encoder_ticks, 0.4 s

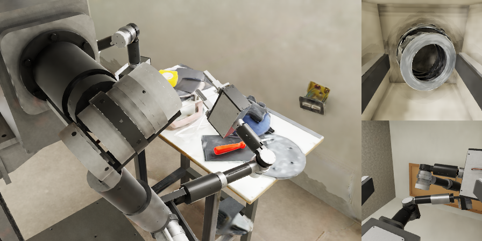R joints 113 -97 -79 -61 101 99 -6, 452 -73 237, 0 93 37, 1 37 -93, 82. L joints -106 -83 145 -115 -20 117 1, 380 209 41, 0 0 -100, -89 -45 0, 53. Camera -158 -720 795, 49 61 -62, 78 -63 0
3330,949,1145,1358,3196,3170,1984,82,837,1109,3695,741,1821,3381,2054,53

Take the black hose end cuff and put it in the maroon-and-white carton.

3330,947,1142,1358,3193,3169,1982,82,825,1099,3689,722,1810,3414,2045,50
